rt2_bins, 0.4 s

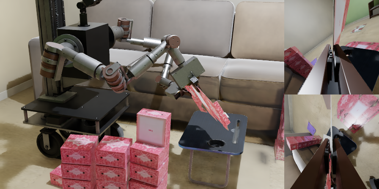R 673 -192 606, 52 22 -83, -67 -50 -55, 4. L 572 116 465, 84 -53 -6, -49 -71 -51, 3. Camera 944 -1739 1142, -32 88 -34, 94 34 0

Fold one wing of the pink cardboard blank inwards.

0 136 132 133 98 121 176 246 128 125 127 131 130 126 255
